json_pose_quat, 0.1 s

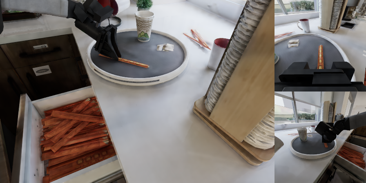R 597 9 35, 45 -78 -44, -86 -51 1, 24. Camera 300 -493 393, 46 56 -69, 79 -62 2
{"arm": {"position": [0.597, 0.009, 0.035], "rotation": [0.265, 0.737, -0.419, 0.459], "gripper": 0.024}}

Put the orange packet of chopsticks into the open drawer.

{"arm": {"position": [0.594, 0.008, 0.030], "rotation": [0.273, 0.742, -0.415, 0.450], "gripper": 0.019}}
